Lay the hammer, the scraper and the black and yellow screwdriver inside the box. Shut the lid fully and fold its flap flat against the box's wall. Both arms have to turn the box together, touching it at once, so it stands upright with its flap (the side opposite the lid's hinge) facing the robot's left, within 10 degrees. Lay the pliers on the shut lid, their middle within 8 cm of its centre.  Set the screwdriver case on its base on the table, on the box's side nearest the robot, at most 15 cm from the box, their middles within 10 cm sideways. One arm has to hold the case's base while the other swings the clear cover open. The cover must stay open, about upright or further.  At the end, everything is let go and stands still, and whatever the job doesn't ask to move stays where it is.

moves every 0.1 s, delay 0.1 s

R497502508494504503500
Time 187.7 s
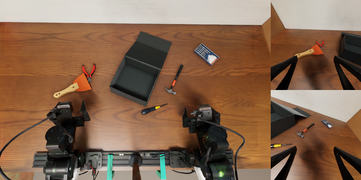C570 R571664292506545589595471509090 L438661295491532594600502508091

R494504516488508506500
R494504521483513508494
R497495523486517510494
R497489526488519510493
R495489527489519511500
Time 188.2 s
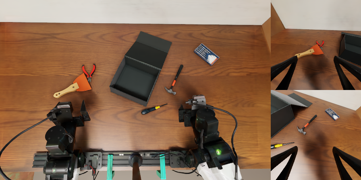C570 R568670298510566574597478507084 L438661295491532594600502508091

R489492537482522514492
R485496545475526517493
R480499552471529520490
R477501553471531522493
R477499552474531521492
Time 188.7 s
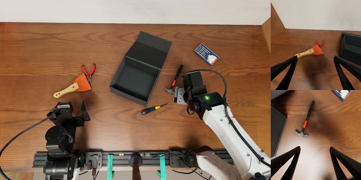C570 R563672310516590540599487490071 L438661295491532594600502508091

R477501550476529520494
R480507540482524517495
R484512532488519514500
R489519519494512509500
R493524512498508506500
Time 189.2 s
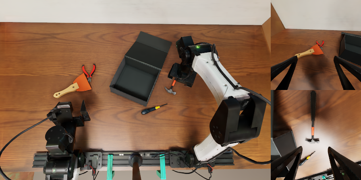C570 R556676327503600500591497459061 L438661295491532594600502508091

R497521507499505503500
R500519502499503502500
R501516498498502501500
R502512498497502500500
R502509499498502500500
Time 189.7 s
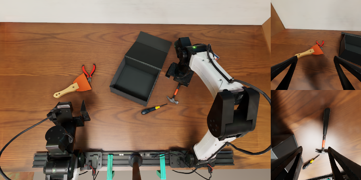C570 R554681329500600500590500456061 L438661295491532594600502508091

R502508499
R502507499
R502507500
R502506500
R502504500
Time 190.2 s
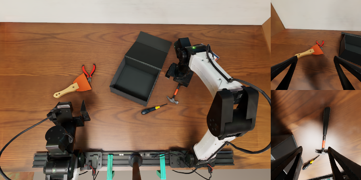C570 R554682329500600499590500455061 L438661295491532594600502508091

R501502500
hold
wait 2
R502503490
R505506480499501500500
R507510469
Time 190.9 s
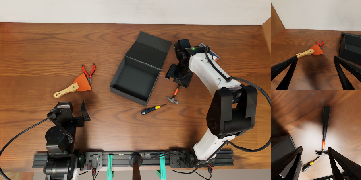C570 R555685327500600497589498455061 L438661295491532594600502508091

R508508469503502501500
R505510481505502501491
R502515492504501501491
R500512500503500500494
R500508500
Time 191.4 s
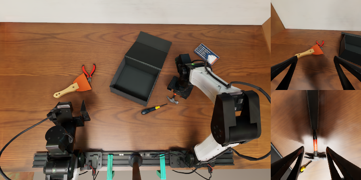C570 R558694317500600498588499453052 L438661295491532594600502508091

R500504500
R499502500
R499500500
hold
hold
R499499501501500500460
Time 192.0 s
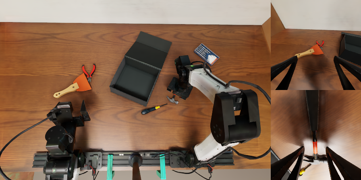C570 R558696317500600498588499453051 L438661295491532594600502508091

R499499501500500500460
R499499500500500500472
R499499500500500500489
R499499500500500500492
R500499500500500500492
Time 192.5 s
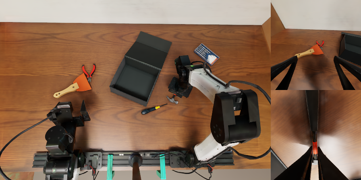C570 R558696317500600498588500452009 L438661295491532594600502508091

R500499500500500500492
R500490500
R500481500
R500466502
R499452508504500501492
R497447516508500501492
R497449519510499502492
R498461515508499501492
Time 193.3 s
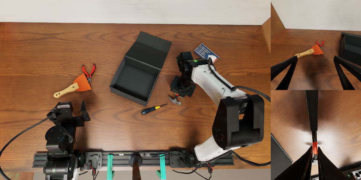C570 R558686315500600492588496452009 L438661295491532594600502508091

R498471511507499501492
R498478511507499501492
R499481510507499501492
R499482510506499501492
R499482510506499501492
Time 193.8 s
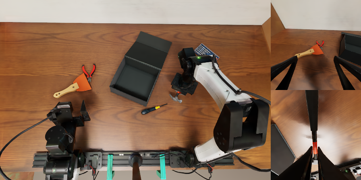C570 R558682315500600493588497452009 L438661295491532594600502508091

R498482510506499501492
R498483510507499501492
R499486508506499501492
R499491505503500501492
R500497503
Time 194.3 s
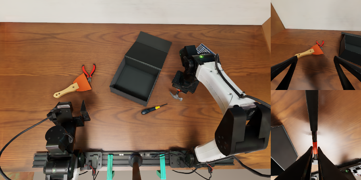C570 R557678317499600498588500452009 L438661295491532594600502508091

hold
hold
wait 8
R492496500500495499492 L496502504495505503500
R484492501500489499492 L493504508490510505500
R467484504501481499492 L490505515481522510492
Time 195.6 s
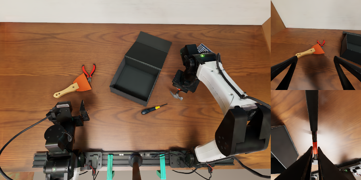C570 R557676317499600498588500453009 L436664296489536593599503510091

R451479506501474500492 L494497522477534514492
R440483507501466499492 L495491528476543516490
R437490507500461499492 L495490531478548518494
R432496506500457499492 L489490532480548519492
R430498506500455499492 L482491534481547520494
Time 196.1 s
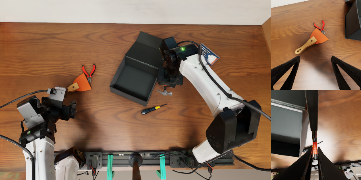C570 R536668320499600499600501490009 L429671301513576564596506473077

R434500505500457499492 L476492534481545521491
R439502504500460498492 L471495534480544522494
R456517503500470498492 L472500529481540521493
R469531503501479499492 L473503526483536520495
R485542501500489498492 L477507520487528516500
